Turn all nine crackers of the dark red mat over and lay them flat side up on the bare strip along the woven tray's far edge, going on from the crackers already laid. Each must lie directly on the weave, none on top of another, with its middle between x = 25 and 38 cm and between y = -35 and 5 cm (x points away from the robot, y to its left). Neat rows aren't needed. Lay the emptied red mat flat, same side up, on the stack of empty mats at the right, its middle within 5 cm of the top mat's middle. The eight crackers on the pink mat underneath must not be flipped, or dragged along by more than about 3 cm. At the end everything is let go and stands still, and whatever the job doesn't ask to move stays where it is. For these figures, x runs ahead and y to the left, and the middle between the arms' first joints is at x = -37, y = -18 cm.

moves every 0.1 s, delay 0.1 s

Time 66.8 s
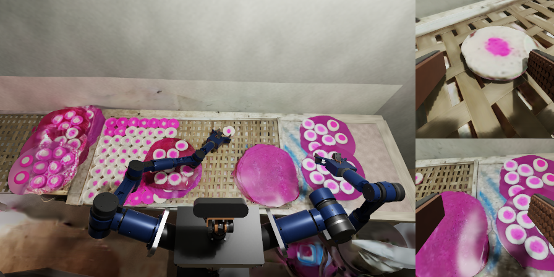C559 R635754385497565576600507498075 L529836468548547574584501445075

L512500498497500501500
L507500499
L502499500
hold
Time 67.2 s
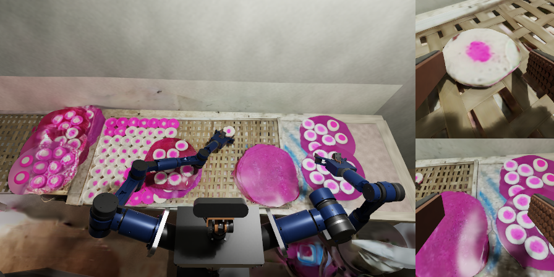C559 R635754385497565576600507498075 L533835466548550572584500445075

hold
L500501504
L500501508
L503502511
L506502513
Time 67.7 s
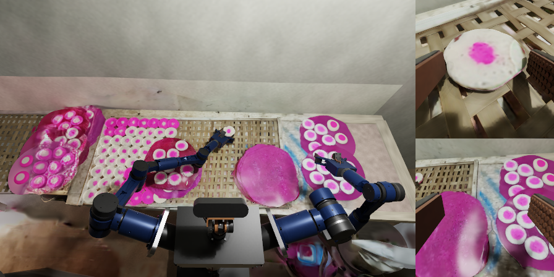C559 R635754385497565576600507498075 L533836469548550572584500445075

L506501509
L505500505
L503500502500500500470
L501500500500500500470
